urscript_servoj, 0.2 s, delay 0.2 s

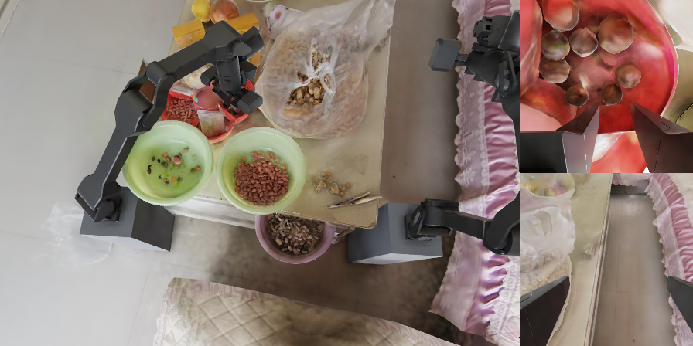R joints 0 70 74 -43 0 1, 358 -423 748, 79 -1 -62, -2 -100 -1, 86. L joints -42 140 126 -82 10 -3, 312 102 505, -20 -6 -98, -61 -78 17, 29. Camera -164 9 1386, 30 1 -95, 6 -100 1
servoj([-0.0071, 1.2183, 1.2969, -0.7426, 0.0073, 0.0185]) # right
rq_move(0) # right
servoj([-0.7325, 2.4360, 2.1915, -1.4393, 0.1730, -0.0442]) # left
rq_move(169) # left

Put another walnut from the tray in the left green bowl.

servoj([-0.7418, 2.4117, 2.1235, -1.3845, 0.1584, -0.0536]) # left
rq_move(171) # left
